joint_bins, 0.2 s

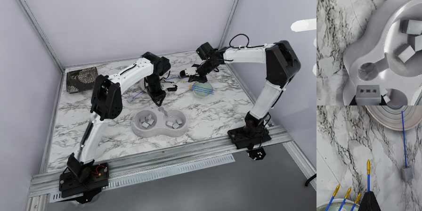R joints 22 97 64 -32 -15 -63, 348 -212 95, 30 40 -87, 95 -8 29, 1. L joints -54 137 130 -85 13 26, 239 9 98, -19 -11 -98, -97 -16 20, 23. Camera -263 151 768, 58 -16 -80, -27 -96 0

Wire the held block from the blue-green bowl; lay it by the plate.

131 133 129 139 123 105 0 134 127 124 129 135 107 27
